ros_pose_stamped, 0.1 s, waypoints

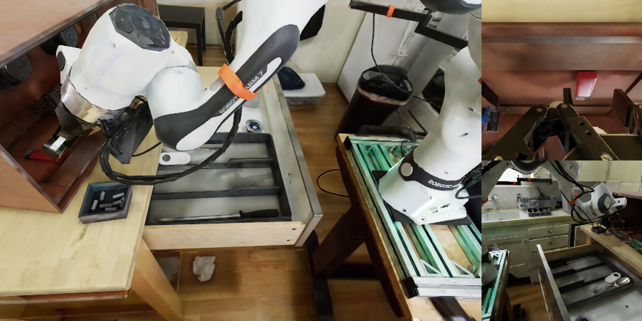R 849 43 56, 69 -7 -72, 11 99 0, 47. Camera 494 381 414, -3 -67 -74, -100 -2 6
pose: {position: {x: 0.8493, y: 0.0432, z: 0.0559}, orientation: {x: 0.051, y: 0.925, z: -0.020, w: 0.376}}
gripper: {position: 0.0475}

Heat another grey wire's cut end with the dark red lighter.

pose: {position: {x: 0.8547, y: 0.0433, z: 0.0542}, orientation: {x: 0.050, y: 0.926, z: -0.022, w: 0.373}}
gripper: {position: 0.0479}
